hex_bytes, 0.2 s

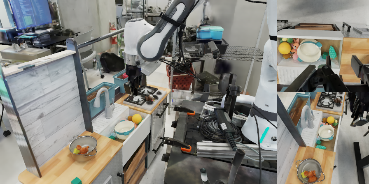R -23 449 819, -2 100 5, -43 4 -90, 41. Camera 715, 0 47 89, 100 0 0

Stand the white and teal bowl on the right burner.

7507D99528337BD84C8CE
